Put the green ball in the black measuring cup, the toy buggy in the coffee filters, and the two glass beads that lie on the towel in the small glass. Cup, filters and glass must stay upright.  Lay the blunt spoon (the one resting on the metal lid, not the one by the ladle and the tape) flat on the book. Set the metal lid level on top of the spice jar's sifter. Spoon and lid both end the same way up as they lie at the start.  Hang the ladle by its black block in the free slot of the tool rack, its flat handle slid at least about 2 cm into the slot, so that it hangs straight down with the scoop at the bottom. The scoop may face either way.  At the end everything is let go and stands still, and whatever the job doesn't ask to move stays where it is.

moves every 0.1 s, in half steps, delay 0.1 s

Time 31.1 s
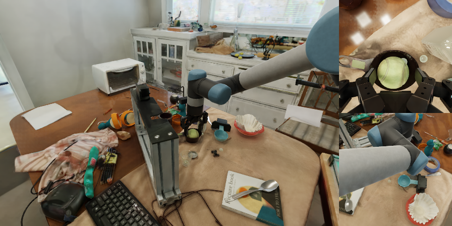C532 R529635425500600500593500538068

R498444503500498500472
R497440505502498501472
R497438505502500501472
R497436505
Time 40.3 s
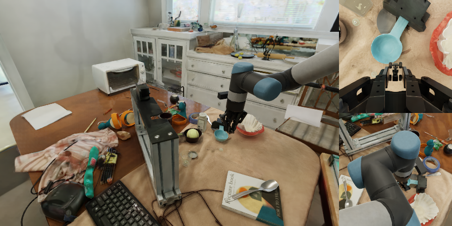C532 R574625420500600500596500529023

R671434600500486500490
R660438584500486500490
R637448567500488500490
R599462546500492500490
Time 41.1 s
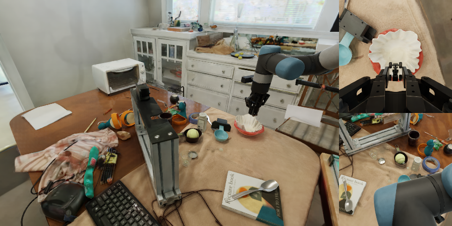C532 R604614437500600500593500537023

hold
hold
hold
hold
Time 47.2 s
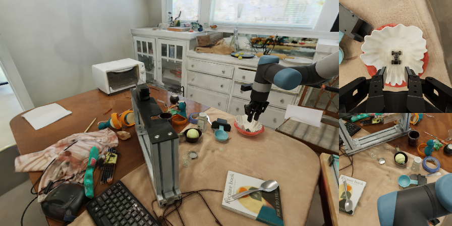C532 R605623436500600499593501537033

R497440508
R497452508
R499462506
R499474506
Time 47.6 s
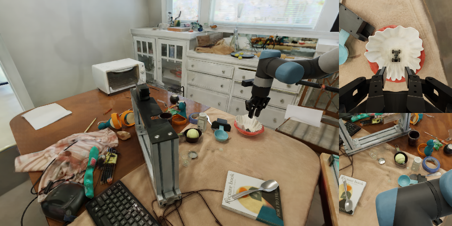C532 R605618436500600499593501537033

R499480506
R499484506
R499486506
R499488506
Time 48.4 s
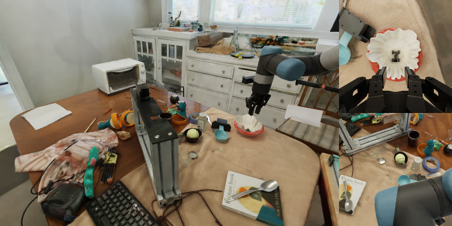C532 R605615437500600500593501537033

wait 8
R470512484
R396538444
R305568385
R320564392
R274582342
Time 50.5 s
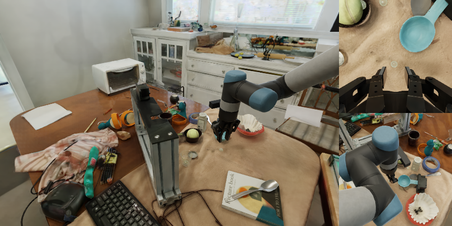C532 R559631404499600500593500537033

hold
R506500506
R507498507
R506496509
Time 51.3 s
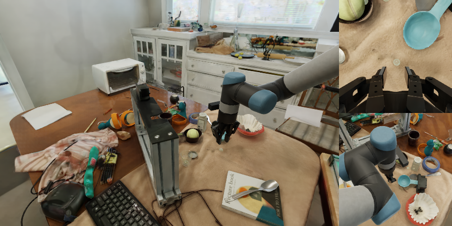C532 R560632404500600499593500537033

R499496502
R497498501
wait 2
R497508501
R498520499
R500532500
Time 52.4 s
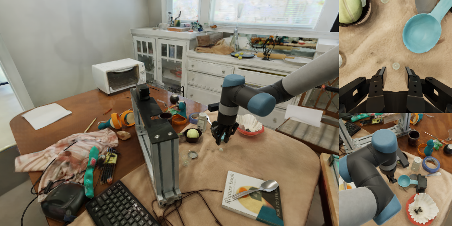C532 R559635405499600501593501537033

R504554493
R504544493
R504538493
R504534493
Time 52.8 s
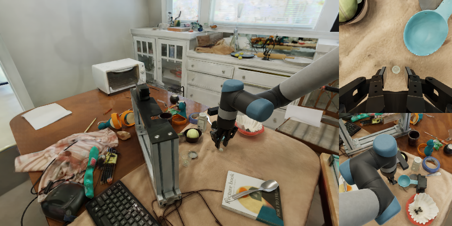C532 R559640405499600501593501537033

R504528493
R504526493
R504522493
R504518493
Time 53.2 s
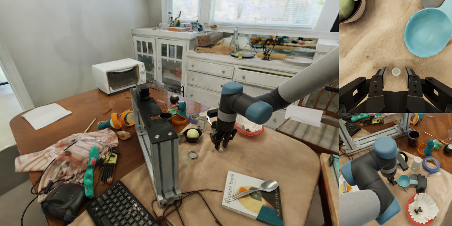C532 R559642405499600501593501537033

R505516492498500499467
R505514492498500499467
R504510493498500499467
R503508495
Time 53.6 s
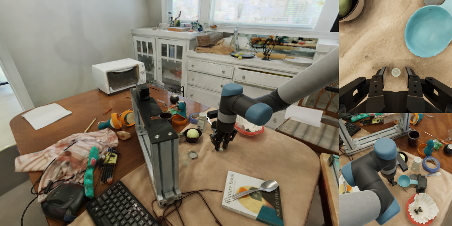C532 R560644405499600501593501537026

R502504497498498499481
R502498497498500499485
R502498497498500499485
R502498497498500499485
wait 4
R501486498
R501476498
R501464498
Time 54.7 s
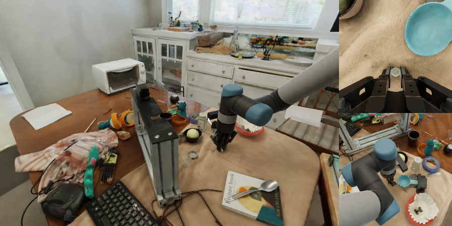C532 R560644404500600500593500537015

R500454500
R499446502
R497442505
R499452506
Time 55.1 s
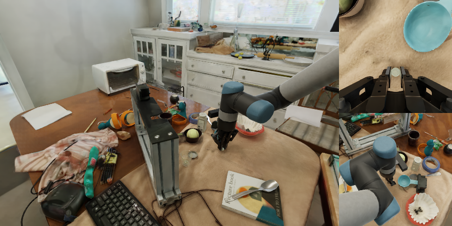C532 R560640403500600499593500537015

R497462508
R497472508
R496478507
R495482508
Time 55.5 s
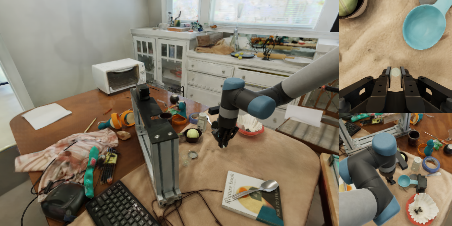C532 R561637403500600499593500537015

R495484508
R496486507
R497490505
R498494503
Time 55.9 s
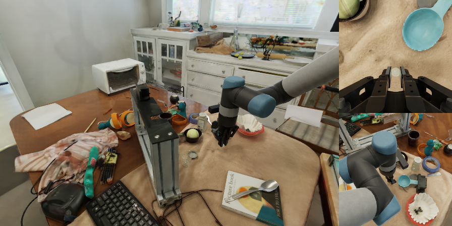C532 R560635404500600499593500537015

hold
hold
hold
R501504498
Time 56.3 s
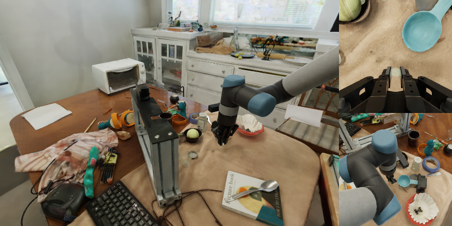C532 R560635404500600500593500537015

R501504498
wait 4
R501504498
R475496491
R409480471
R323456439
R252434399
R285442410
R278436387
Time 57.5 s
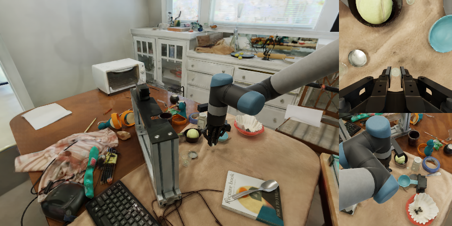C532 R539630397500600500593500537015

R320446396
R368458420
R415472444
R454484469
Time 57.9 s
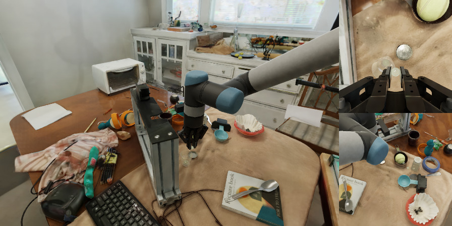C532 R521625387500600500593500537015

R475490484
R488494493
R492496497
R496498500
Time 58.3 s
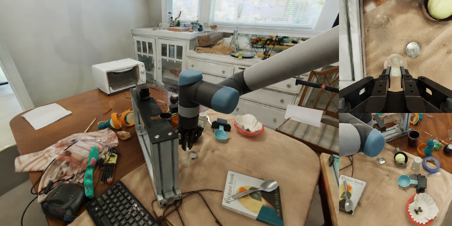C532 R517623384500600500593500537015

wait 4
R502506501
R504512500
R504518500
R506522501
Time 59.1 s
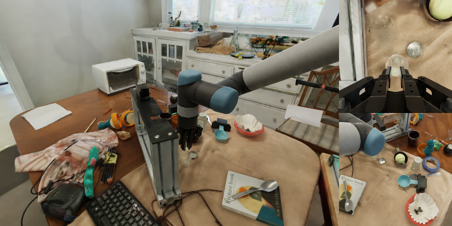C532 R516623384500600500593500537015

R506528501
R506532501
R506532501
R504528500
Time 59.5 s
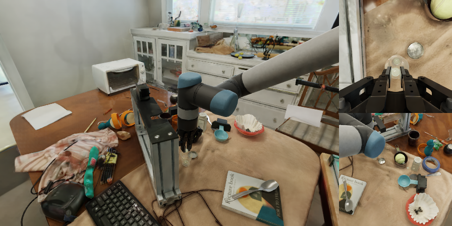C532 R516626384500600500593500537015

R506524499
R506522499
R506520499
R506518499
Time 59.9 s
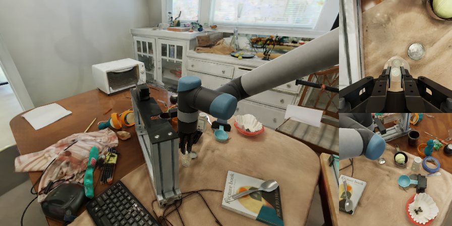C532 R516629384500600500593500537015

R504514500500500500514
R504510500500500500507
R504506500500500500507
R506506499501500498507
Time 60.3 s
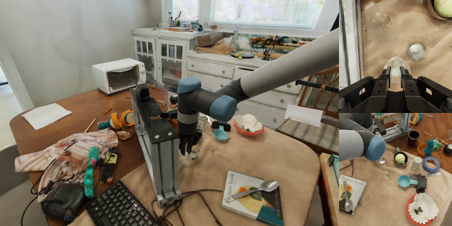C532 R516630384499600500593500537018

R506504499
R506504499
R504502500
R503502499
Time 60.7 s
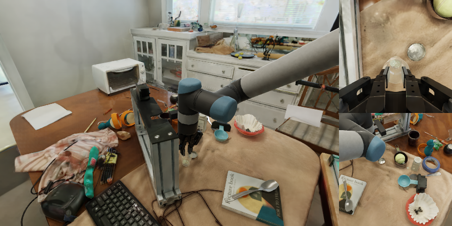C532 R517630385500600500593500537022

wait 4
R498488499
R498476499
R498464499
R497452501
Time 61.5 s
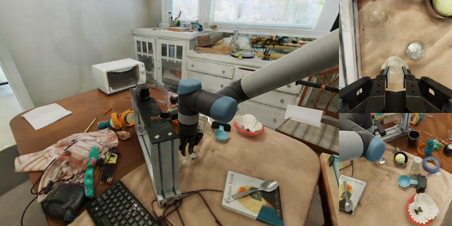C532 R518630384501600500593499537022

R496456502
R496464502
R495474504
R495482504
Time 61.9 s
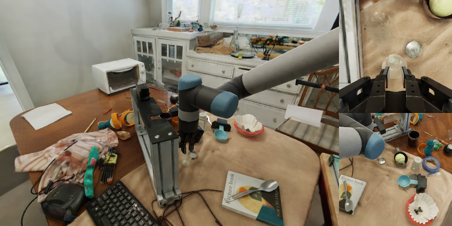C532 R518627384501600500593499537022

R495484504
R495486504
R495488504
R496490502
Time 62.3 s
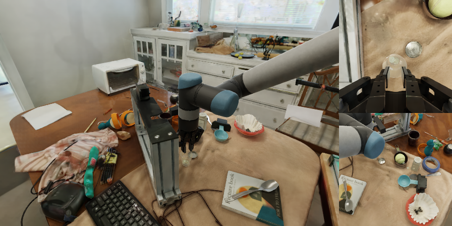C532 R517625384501600500593499537022

R497494501
hold
hold
hold
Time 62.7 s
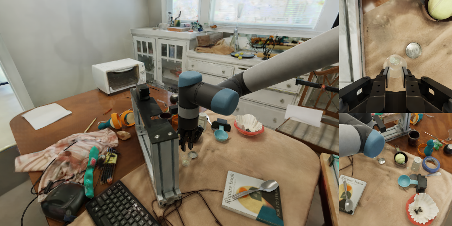C532 R517624385500600501593500537022

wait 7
R504502512498506499500
R515496545500524500500
R531490590503548499500
R552480643506574499500
R575474689506598499500
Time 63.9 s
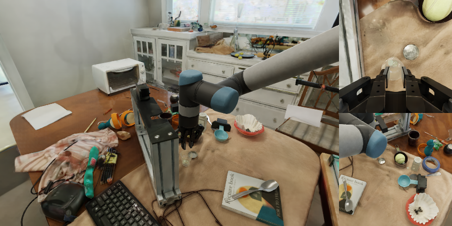C532 R519623390500600501597499526022

R597468721508616498500
R616466733508624498500
R596472683507598500500
R599474670507592500500
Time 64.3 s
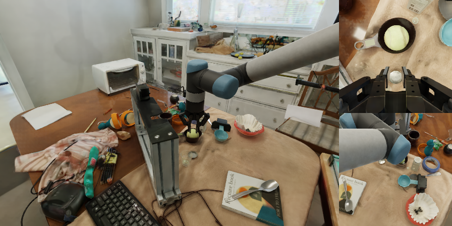C532 R530620415502600504598499480022

R591478645507580500500
R579482618506566499500
R558488584503546499500
R537492554503530499500
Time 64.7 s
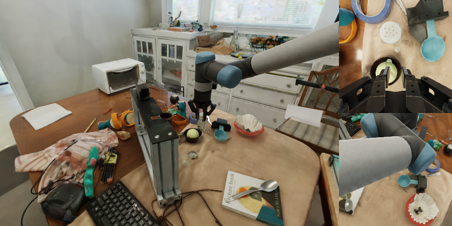C532 R539617431503600505587500451022

R523498531501516498500
R513500517501508498500
R508502510
R506502509
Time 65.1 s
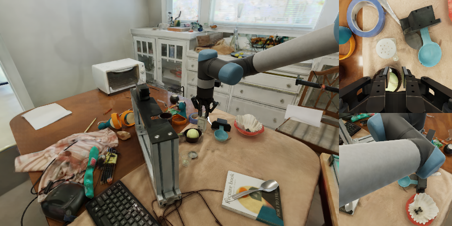C532 R541616434504600506584500446022

R506502506
R502500504
hold
hold
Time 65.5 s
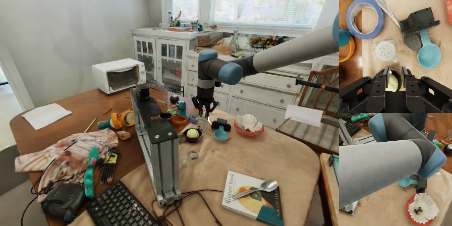C532 R542616435504600506584500445022

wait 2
R499512497
R499524497
R498534499
R499542497
R499548497
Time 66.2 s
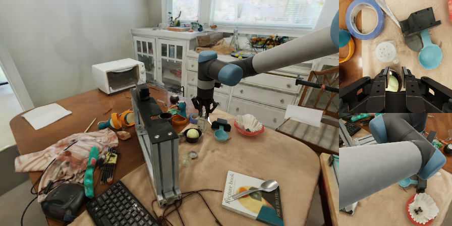C532 R542618435504600506584500445022

R500550496
R500552496
R500552496
R500552496
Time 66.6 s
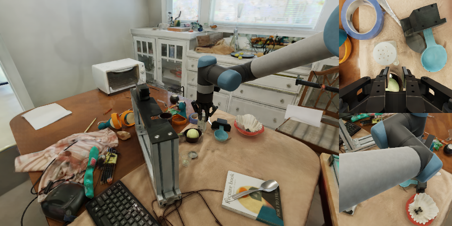C532 R542623436504600506584500445022

R500552496
R500552496
R500554496
R499554494
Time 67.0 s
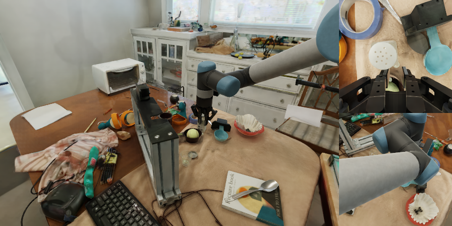C532 R542630436504600506584500445022

R500554493
R500552493
R500552493
R500552493
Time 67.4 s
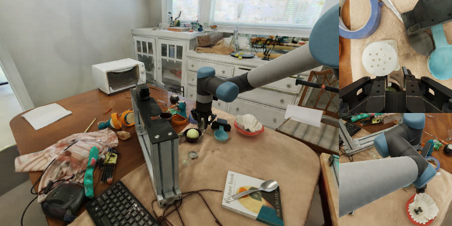C532 R542635436504600506584500445022

R500552493
R499546494
R499538494
R499530494
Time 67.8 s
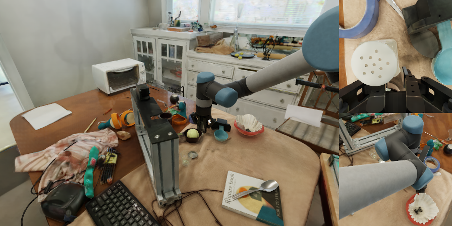C532 R542641436504600506584500445022

R500524493
R500518493
R500514493
R500510493499500502478
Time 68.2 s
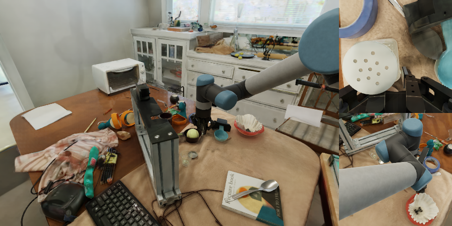C532 R542643436504600506584500445022

R500508493499500502478
R499506494499500502478
R500502496
R502498497498500499485
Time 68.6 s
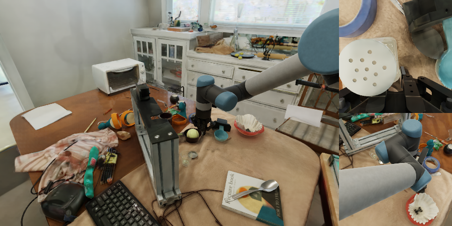C532 R542644435504600506584500445015

R502498497498500499485
R502498497498500499485
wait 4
R501486498
R501474498
R501464498
R500452500
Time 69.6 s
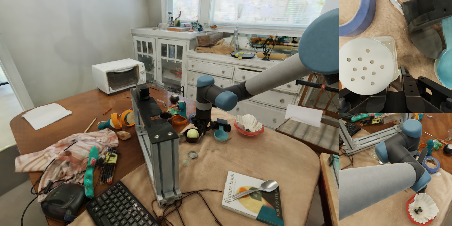C532 R542643435504600506584500445015

R499444502
R498440503
R497438505
R497436505
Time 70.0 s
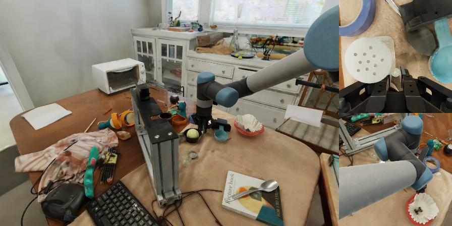C532 R542639434505600505584499445015

R496434507
R496434507
R496434507
R496434507
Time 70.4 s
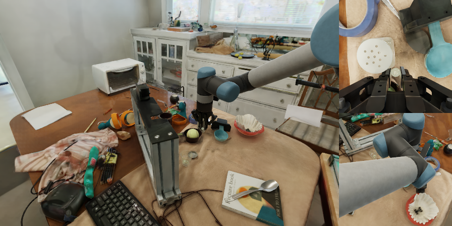C532 R542634434505600505584499445015

R497434505
R497434505
R497434505
R497434505
